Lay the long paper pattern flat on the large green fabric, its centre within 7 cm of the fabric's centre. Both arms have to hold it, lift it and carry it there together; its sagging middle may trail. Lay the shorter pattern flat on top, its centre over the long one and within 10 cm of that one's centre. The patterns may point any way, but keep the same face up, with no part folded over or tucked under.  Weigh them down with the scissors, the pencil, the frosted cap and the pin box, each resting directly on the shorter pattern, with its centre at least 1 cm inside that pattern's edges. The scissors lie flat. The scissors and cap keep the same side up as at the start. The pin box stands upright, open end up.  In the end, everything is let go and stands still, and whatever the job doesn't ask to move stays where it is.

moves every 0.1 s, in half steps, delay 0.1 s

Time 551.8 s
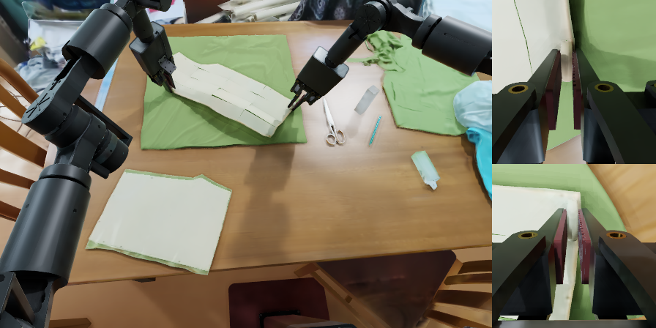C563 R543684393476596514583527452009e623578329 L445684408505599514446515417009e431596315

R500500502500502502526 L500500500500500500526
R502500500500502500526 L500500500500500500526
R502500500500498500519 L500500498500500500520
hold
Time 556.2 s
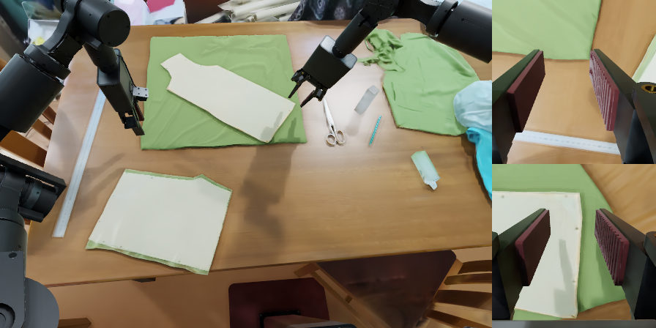C563 R545676393476596514582528450038e628573331 L432671359499600501521501402038e397608292

L473552386487454493500e453544412
L467544377488452495500e452540400
L460534375488448495500e452532392
L456524374488446497500e454522390
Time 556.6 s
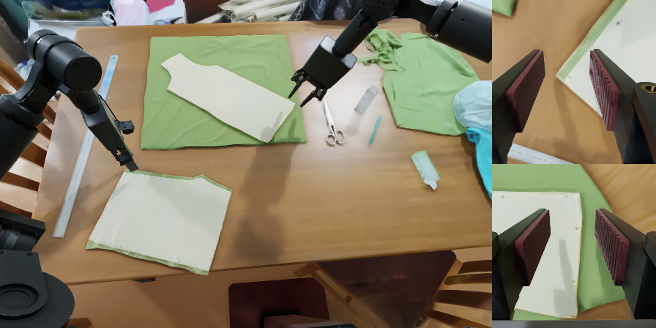C563 R545676393476596514582528450038e628573331 L427680335506600494555492417038e388616275

L453512378488448501500e458510390
L453502384490450503500e462500395
L454496394492452505500e468492399
L457490404492456505500e473486408
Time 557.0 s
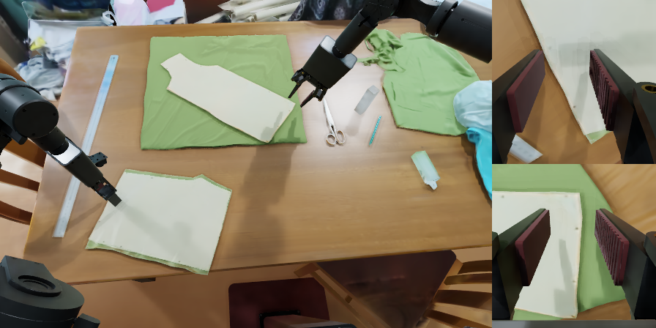C563 R545676393476596514582528450038e628573331 L417682311509599490584487447038e379618253

L460486419494462506500e478482420
L467486433496470506500e483482434
L476488450498478506500e490484453
L486494471498486504500e494490473
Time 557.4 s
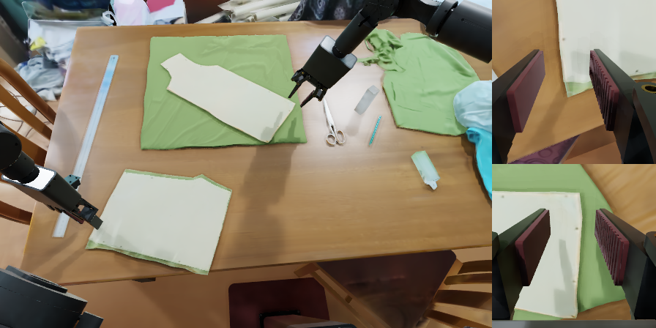C563 R545676393476596514582528450038e628573331 L411679297508599488595489470038e375615238

L495498490e499496490
hold
hold
hold
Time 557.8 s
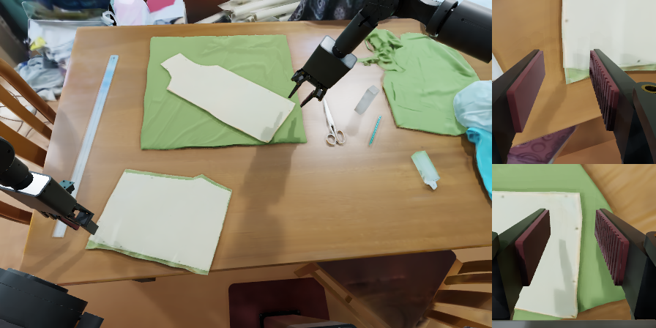C563 R545676393476596514582528450038e628573331 L409679293507599487596490476038e374614235

hold
R492502493502496498500e498500500
R476506474504482496500e488504495
R452510450506464494500e475506490
R430514424509450493500e459510483
R411514403513438489500e448514476
